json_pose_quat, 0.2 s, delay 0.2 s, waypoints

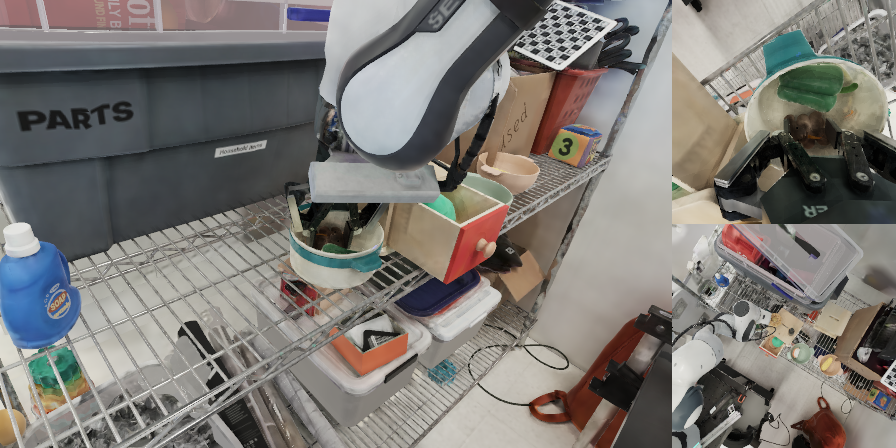R 718 38 26, 17 -7 -98, 46 89 2, 49. Camera 357 382 353, 61 -60 -51, -65 -75 10
{"arm": {"position": [0.718, 0.038, 0.026], "rotation": [0.093, 0.239, 0.966, -0.011], "gripper": 0.049}}

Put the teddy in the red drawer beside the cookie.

{"arm": {"position": [0.704, 0.044, 0.031], "rotation": [0.089, 0.236, 0.968, -0.013], "gripper": 0.009}}
